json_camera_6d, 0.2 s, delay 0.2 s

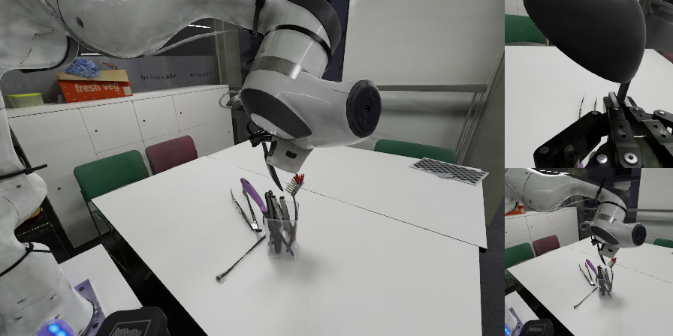R 23 -88 584, -34 -5 94, 86 -42 29, 6. Camera 586, -6 -91 -42
{"arm": {"position": [0.023, -0.088, 0.584], "rotation": [-0.385, -0.904, -0.186, 0.858, -0.425, 0.287], "gripper": 0.006}}

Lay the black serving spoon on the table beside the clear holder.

{"arm": {"position": [-0.026, -0.104, 0.638], "rotation": [-0.437, -0.898, -0.045, 0.838, -0.424, 0.343], "gripper": 0.000}}
